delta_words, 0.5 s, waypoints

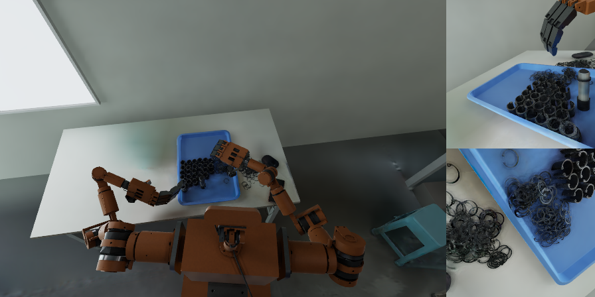R 40 1241 710, 27 96 0, 8 -2 -100, 114, tips -129 -30 147, -226 -162 111, -203 -195 108, -175 -220 96. L -382 1218 597, 5 35 93, 93 -35 9, 121, tips -131 38 143, -216 177 107, -191 209 105, -161 232 94. Camera 1399, 0 83 56, 100 0 0

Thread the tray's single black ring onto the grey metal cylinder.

R right 39 up 11 near 57 tipnear 2 ccw 18 tipright 20t500500500i501500501m501500501r500500500 L right 1 down 2 near 2i500500500m500500500r500500500
